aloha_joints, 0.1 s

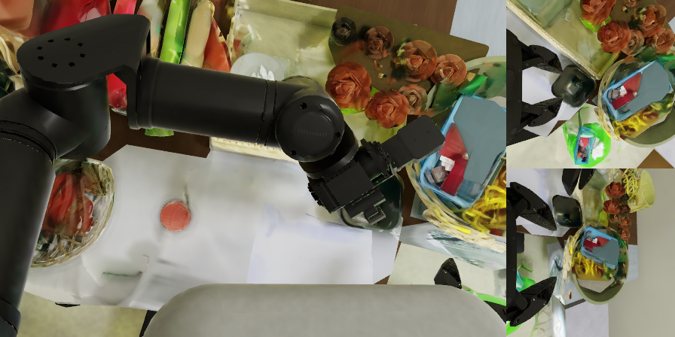R joints 50 0 -19 -160 -8 63 12, 251 -301 197, 66 -1 -75, -2 -100 -1, 92. L joints -67 17 -93 -96 121 45 55, 322 -108 152, 13 -29 -95, -72 -69 12, 50. Camera 161 43 955, 19 5 -98, 27 -96 0
[-1.173, 0.294, -1.616, -1.667, 2.109, 0.784, 0.951, 0.55, 0.878, -0.002, -0.325, -2.790, -0.139, 1.101, 0.217, 1.00]

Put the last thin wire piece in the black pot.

done
